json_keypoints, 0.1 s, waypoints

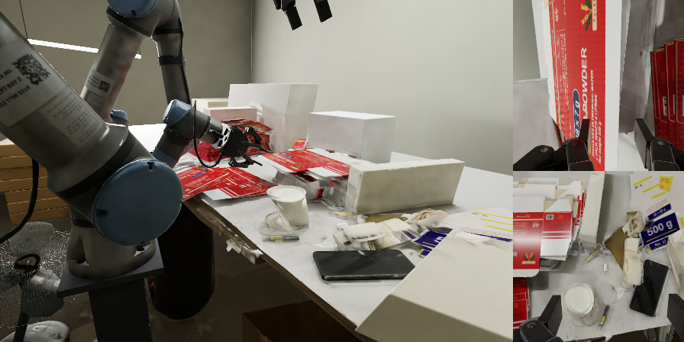R 379 -339 433, 47 1 -88, 0 -100 -1, 88. L 437 -1 104, 87 0 -50, -50 0 -87, 40. Camera 45 -841 329, 39 88 -28, 91 -41 0
{"right": {"points": [322.3, -340.1, 538.7, 378.8, -284.8, 433.6, 378.7, -392.4, 432.0]}, "left": {"points": [333.1, -0.3, 163.2, 422.4, -0.8, 77.6, 452.2, -0.9, 129.8]}}

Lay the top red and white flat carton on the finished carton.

{"left": {"points": [355.1, -0.7, 168.0, 444.4, -1.2, 82.2, 474.3, -1.3, 134.7]}}
